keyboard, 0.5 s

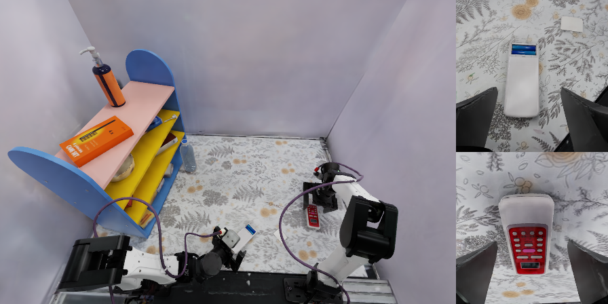R 400 828 367, 2 99 16, 98 0 -18, 83. L 44 787 205, 70 32 64, 69 -8 -72, 78. Camera 859, 1 77 64, 100 -1 0

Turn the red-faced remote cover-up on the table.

R> d1 f1 L> f1 x1
